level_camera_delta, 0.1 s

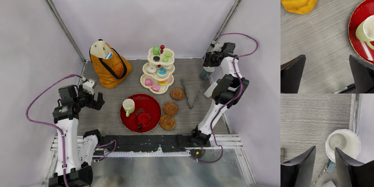R 489 697 647, -4 70 71, 100 0 6, 36. L -274 633 330, 32 61 72, 91 1 -42, 86. Camera 854, -2 87 50, 100 2 0

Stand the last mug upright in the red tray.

R498529502498501501501 L500500500500500500501
